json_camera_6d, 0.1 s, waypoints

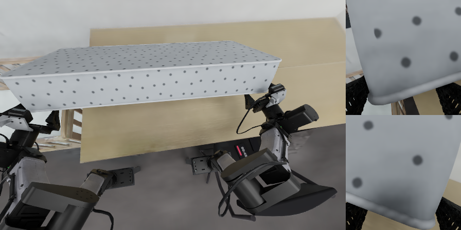R 354 -112 584, -29 -87 40, 93 -36 -11, 94. L -476 -30 501, 7 -90 42, 95 19 24, 94. Camera 711, 7 -31 -95
{"right": {"position": [0.354, -0.112, 0.584], "rotation": [-0.245, -0.342, -0.907, 0.926, -0.361, -0.113], "gripper": 0.094}, "left": {"position": [-0.476, -0.030, 0.501], "rotation": [0.292, -0.389, -0.874, 0.954, 0.185, 0.236], "gripper": 0.094}}

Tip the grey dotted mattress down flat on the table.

{"right": {"position": [0.339, -0.107, 0.604], "rotation": [-0.293, -0.296, -0.909, 0.910, -0.379, -0.169], "gripper": 0.094}, "left": {"position": [-0.504, -0.029, 0.527], "rotation": [0.325, -0.387, -0.863, 0.946, 0.132, 0.297], "gripper": 0.094}}
